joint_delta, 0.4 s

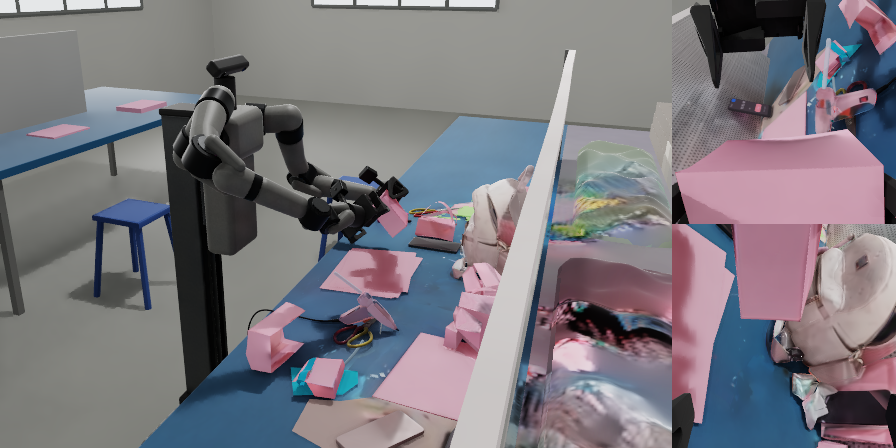R joints -55 60 -71 -99 3 -34 -14, 443 -57 226, 29 88 -37, 66 10 74, 89. L joints 3 36 -1 -102 21 -52 -77, 420 103 215, 7 -100 -4, -64 -1 -77, 73. Camera 917 -1654 821, -32 88 -34, 94 34 0

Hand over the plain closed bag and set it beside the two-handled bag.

R494517497497509482484501 L571721629352407605508490
